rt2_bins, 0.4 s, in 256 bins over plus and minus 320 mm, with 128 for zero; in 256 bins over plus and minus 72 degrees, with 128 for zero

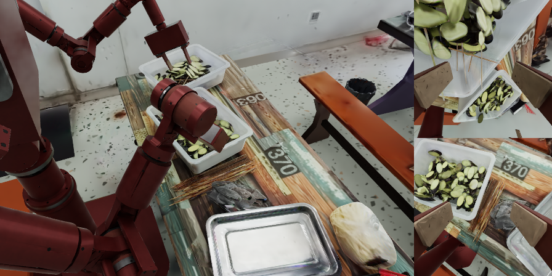R 417 -156 202, 41 33 -85, 51 -85 -9, 74. L 497 307 149, 29 -33 -90, 78 -46 42, 74. Camera 207 -660 751, 27 65 -71, 92 -39 -1

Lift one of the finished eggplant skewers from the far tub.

0 127 172 143 130 112 149 0 128 128 128 128 128 128 0
